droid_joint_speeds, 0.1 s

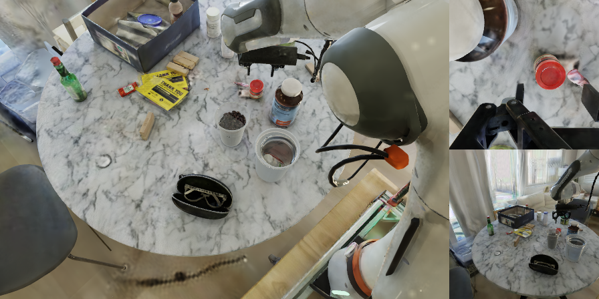R joints 6 24 -26 -115 12 137 19, 567 -203 118, -1 -3 -100, 73 69 -3, 66. Camera 163 288 844, 34 -29 -89, -65 -76 0

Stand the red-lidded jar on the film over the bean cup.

[-0.04, 0.08, 0.04, 0.03, 0.06, 0.01, -0.05, 0.25]
